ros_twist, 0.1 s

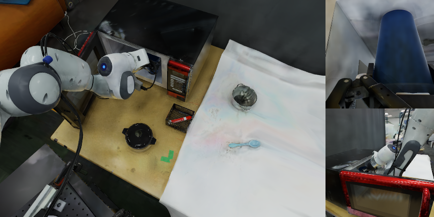R 789 238 139, 77 6 -64, -8 100 0, 79. Camera 297 -242 955, 35 29 -89, 64 -77 0

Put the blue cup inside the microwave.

twist: {linear: {x: 0.000, y: 0.000, z: 0.000}, angular: {x: 0.00, y: 0.00, z: 0.00}}
gripper: {position: 0.039}
